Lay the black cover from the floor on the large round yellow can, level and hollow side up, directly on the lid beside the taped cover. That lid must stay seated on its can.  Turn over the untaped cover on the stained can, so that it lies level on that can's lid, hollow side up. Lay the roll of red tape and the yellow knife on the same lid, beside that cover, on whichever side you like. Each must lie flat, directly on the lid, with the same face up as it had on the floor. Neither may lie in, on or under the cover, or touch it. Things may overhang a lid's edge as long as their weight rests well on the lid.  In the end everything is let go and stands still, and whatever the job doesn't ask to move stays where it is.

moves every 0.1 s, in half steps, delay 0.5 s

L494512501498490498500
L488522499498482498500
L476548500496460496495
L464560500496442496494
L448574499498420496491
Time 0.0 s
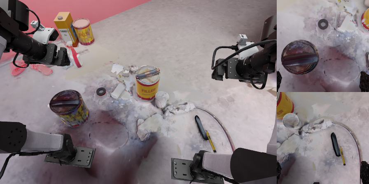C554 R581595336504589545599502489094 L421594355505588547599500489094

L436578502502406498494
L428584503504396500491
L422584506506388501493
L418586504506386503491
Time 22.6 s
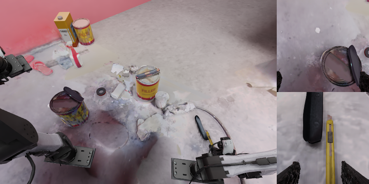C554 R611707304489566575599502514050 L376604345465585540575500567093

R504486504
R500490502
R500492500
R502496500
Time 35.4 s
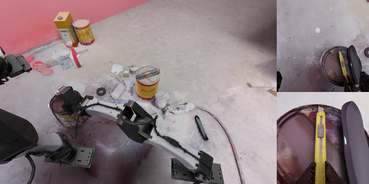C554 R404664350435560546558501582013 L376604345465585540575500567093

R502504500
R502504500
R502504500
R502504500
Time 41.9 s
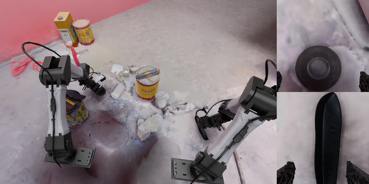C554 R602706334481597514597518514062 L429706406530591529570500428093

hold
hold
R500506500 L500504502
R502514500 L500512504
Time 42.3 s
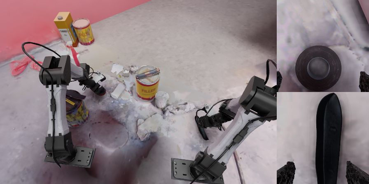C554 R602705334480597514597518514062 L429706406530591529570500428093

R502524502 L499522506
R504534504 L499534508
R504546504 L499544506
R502556502 L498550502
R500556498 L498546500
R502552502 L498540504
R504546504 L498532504
R505542506 L498528504
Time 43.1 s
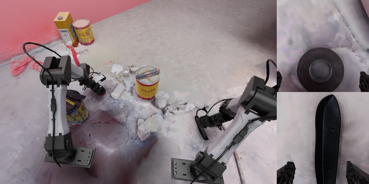C554 R602705334480597514597518514062 L429706407530590530570501428093

R502538502 L498524502
R500536502 L498524502
R500534500 L498522500
R500532500 L498520500
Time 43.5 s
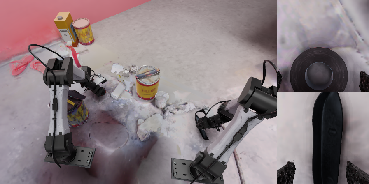C554 R602711334479597513597519514062 L429713407530591529570500428093

R500528500 L500518498
R498526498 L498516500
R498526498 L498516498
R498526496 L500516498
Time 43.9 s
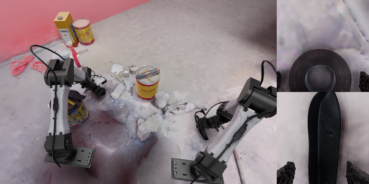C554 R602713335480597514597518514062 L429715407530590530570500428093

R498522496 L500516496
R500512500 L500510498
R502506502
R500506502 L500504498
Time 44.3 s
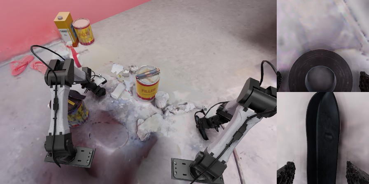C554 R602713335480597514597518514062 L429715408530590530570501428093

R500506502 L500504496
R502506502 L500504496
R502506502 L500504496
R502508502 L500504496
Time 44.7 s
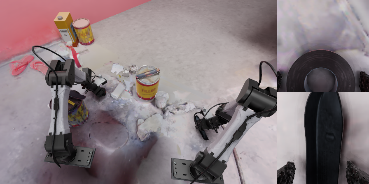C554 R602716334480597514597518514062 L429717408530590530570500428093

R502506502 L500504496
R502506502 L500504496
R502506502 L500504496
R500508502 L500504496
R502506502500500500467 L500502496498500500471
R502506502500500500467 L500504496498500500471
R500506500500500500483 L498502496498500500484
R498504500500500500491 L498502496498500500493
R498504500500500500491 L500502496498500500493
R498504500500500500491 L500502496498500500493
R498488500 L500488496
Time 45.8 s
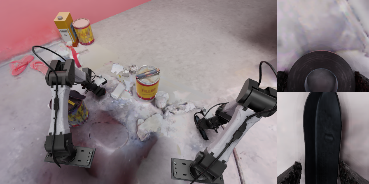C554 R602716334480597514597518514047 L429716408531590530569501428081

R498472500 L500472496
R496446502498504502490 L500448496
R492420505496508502490 L498424498
R476378520491518507490 L494380497
R457350530485530510490 L490338503500498502490
R424340546479540512490 L479292514506496501490
R401340558475548512490 L471268515510494501490
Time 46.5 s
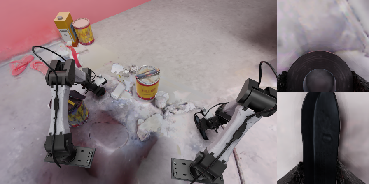C554 R602716335480597514597518514038 L429717408531590530569500428072

R383352560473558513490 L455270494506492501490
R377362556471566509490 L439280476502490502490
R375374554472572505490 L421298449498490500490
R375378556474574499490 L411304432500492502490
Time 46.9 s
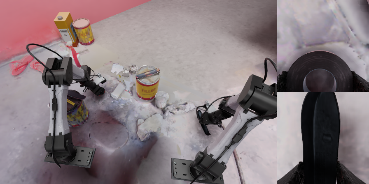C554 R601701340481597515598519506038 L429707405531592525569497428072

R375384558479576494490 L408322402502494502490
R377388560483578492490 L410338382504496502490
R377398560487582489490 L419372353504498500490
R379410558489584487490 L430402334502500498490
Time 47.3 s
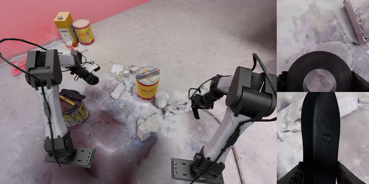C554 R584681356479597513596523485038 L423679406529591529573499431072

R378436552488584485490 L445432323502502496490
R380454546488586483490 L455446326505502493490
R393466539490582483490 L468466338510504495490
R409472533494578480490 L478482353512504495490
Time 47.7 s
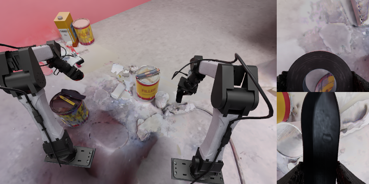C554 R561665372482597515588523457038 L405657393524592531578500437072

R437488516496570480490 L495502388514506497490
R458502504496564480490 L504516417514508497490
R489516487496552480490 L512516457516510498490
R505520485498544480490 L507510487520508502490
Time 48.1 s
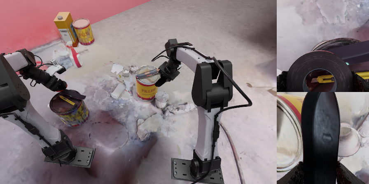C554 R539655385488597520572522434038 L393650369523593529582498442072

R518510482498530482490 L503492506520506504490
R519502486498520484490 L503482510520504504490
R517496486499512486490 L503474510518504504490
R515496485499508486490 L507474507516504502490
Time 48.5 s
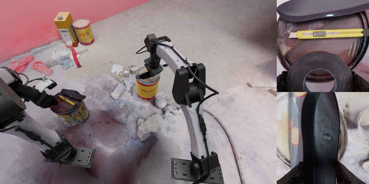C554 R520654395498597523548521415038 L388656346525593527583493445072

R515494485499506486490 L509474505514502501490
R513492485497504486490 L508474503514502501490
R511494485497504488490 L508476503512502501490
R507492489497502492490 L504482504510502501490
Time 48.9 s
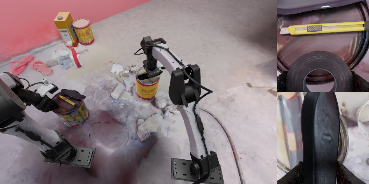C554 R519656395504597523537520409038 L388659345525593529582495443072

R506494495 L504490504
R504494500
R500496502
hold
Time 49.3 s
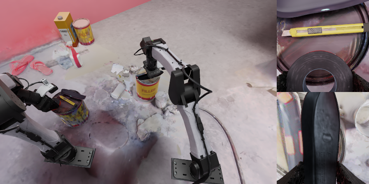C554 R520656394507597522535518408038 L388657345525592532582498443072

R498498502
hold
hold
hold
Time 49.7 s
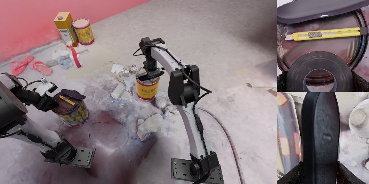C554 R521656393511597521535516408038 L389656346525590535581500442072

R498506504 L500506500
R499512506 L500514502
R497522508 L500524504
R497532512 L501530508
R495540515 L501536508
R496546517 L501542508
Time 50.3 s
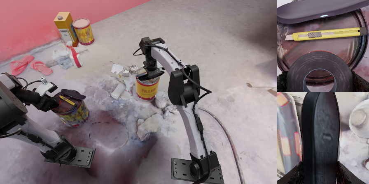C554 R521656393511597521535516408038 L389656346525590535581500442072

R495544515 L501544506
R497544510 L501544506494498497490
R497540508 L502538504494498497490
R497536508 L502536504494498497490
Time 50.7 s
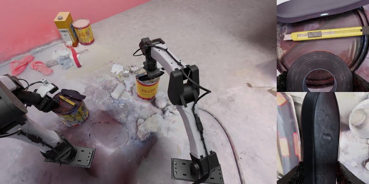C554 R521657393511597520535515408038 L389658346524590536581502442072

R497528510 L504532502494498497490
R497526508 L504530502494498497490
R497522508 L506528499494498497490
R499522506 L506526499493498495490
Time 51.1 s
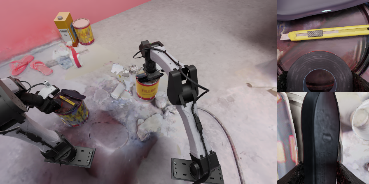C554 R521662394511597520535515408038 L389662346523590537581503442072

R499518506 L506524499491498495490
R499518506 L506522499491498495490
R499516506 L506520499491498495490
R499516506 L506520499493498495490
